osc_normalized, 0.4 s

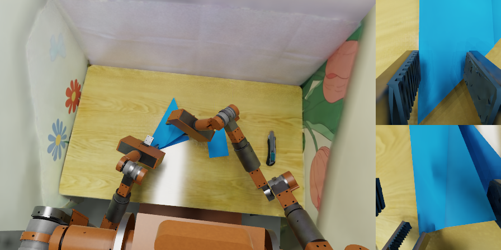R 436 101 77, 17 48 -86, -30 -81 -51, 77. L 361 197 42, 47 -17 -87, -34 -94 0, 33. Camera 72 36 1247, 31 2 -95, 11 -99 2

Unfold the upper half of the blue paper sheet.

[0.026, 0.072, 0.125, 0.043, -0.013, 0.007, -0.88, -0.058, 0.077, 0.086, -0.002, -0.008, 0.002, -0.42]
